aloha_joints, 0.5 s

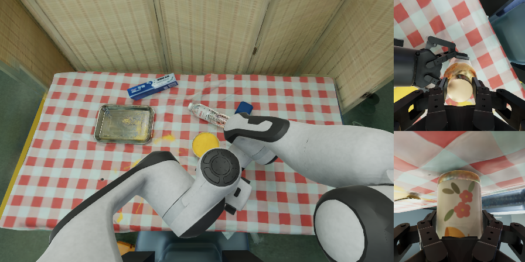R joints -23 33 24 -129 31 108 -21, 331 -90 63, -63 62 -46, -70 -71 0, 61. L joints -38 -2 -9 -141 -1 140 31, 328 -96 176, 0 -1 -100, -85 52 -1, 36. Camera 252 -52 865, 37 0 -93, -1 -100 0
[-0.658, -0.029, -0.152, -2.463, -0.017, 2.443, 0.541, 0.42, -0.400, 0.572, 0.415, -2.259, 0.533, 1.889, -0.369, 0.72]

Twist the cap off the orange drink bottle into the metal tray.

[-0.634, -0.077, -0.166, -2.440, -0.017, 2.367, -0.135, 0.00, -0.401, 0.572, 0.411, -2.262, 0.533, 1.901, -0.374, 0.25]
